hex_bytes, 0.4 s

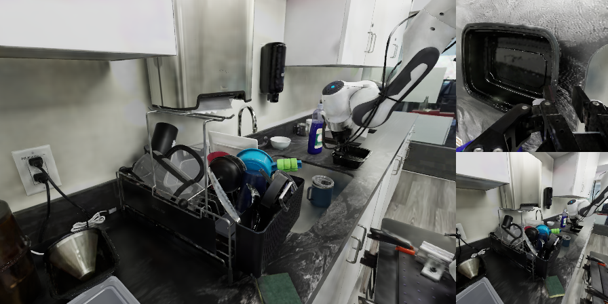R 510 334 909, 44 82 37, -51 57 -65, 27. Camera 570, 0 34 94, 100 1 0

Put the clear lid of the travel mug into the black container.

8079748186B1874841B43
